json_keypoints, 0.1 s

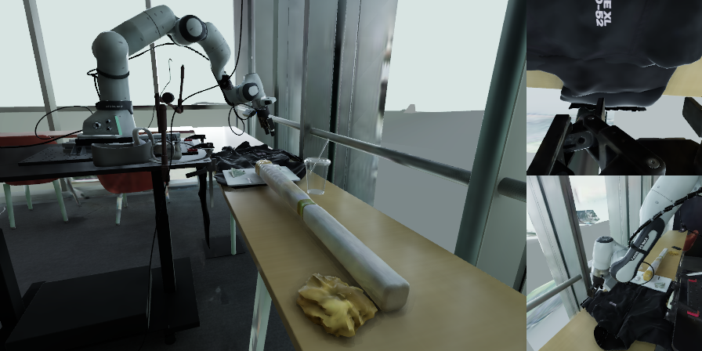R 730 252 135, 33 1 -94, -9 100 -2, 83. Camera 258 -1316 372, 25 93 -28, 96 -26 0
{"arm": {"points": [690.9, 250.4, 248.6, 734.9, 200.4, 136.3, 726.1, 302.8, 134.3]}}

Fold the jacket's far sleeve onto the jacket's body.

{"arm": {"points": [703.9, 256.6, 211.0, 764.4, 209.7, 105.5, 755.0, 311.3, 104.3]}}
